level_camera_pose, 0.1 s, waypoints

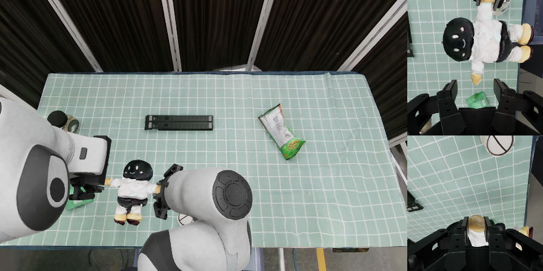R -124 624 94, -50 86 15, -28 1 -96, 22. L -264 567 121, 3 100 1, -1 1 -100, 53. Camera 839, -1 93 37, 100 1 0
R469656273450586515472501404022 L434642280503600501499501400053

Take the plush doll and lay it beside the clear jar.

R469656273450585515472500404000 L433641280500600500499500400052
